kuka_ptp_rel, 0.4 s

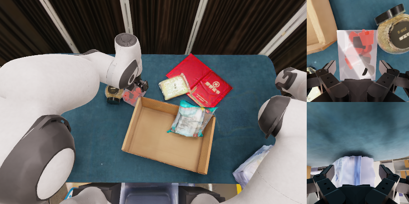R joints -19 53 -25 -86 2 81 -67, 321 -589 55, -77 34 -54, -40 -92 1, 85. L joints -8 19 -8 -125 5 142 143, 536 98 100, -2 1 -100, 45 89 0, 85. Camera 161 -11 872, 36 1 -93, 6 -100 1

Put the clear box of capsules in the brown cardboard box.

R: PTP_REL {A1 -0.14, A2 0.21, A3 0.09, A4 0.26, A5 -0.03, A6 -0.06, A7 -0.10}
R: GRIP(84.7)
L: PTP_REL {A1 -0.22, A2 2.08, A3 0.33, A4 -0.03, A5 0.55, A6 2.11, A7 -0.36}
L: GRIP(85.0)
